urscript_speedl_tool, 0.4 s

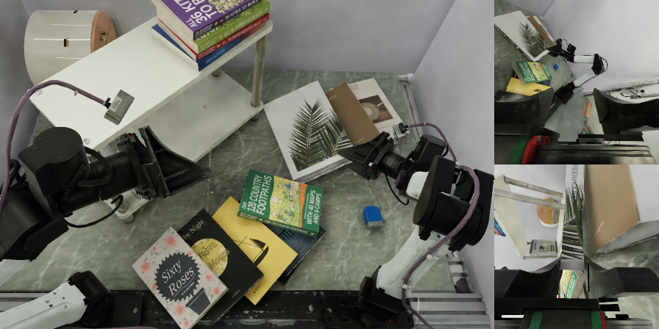R 287 862 552, -71 24 67, 36 93 4, 37. L -65 548 318, 85 13 51, 39 -80 -45, 83. Camera 957, 3 86 52, 100 -4 0

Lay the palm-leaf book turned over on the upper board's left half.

speedl(in_tool([-0.001, -0.001, 0.000, -0.01, 0.00, 0.00]), a=5) # right
rq_move(178) # right
speedl(in_tool([-0.002, -0.001, -0.001, 0.00, 0.00, 0.01]), a=5) # left
rq_move(7) # left
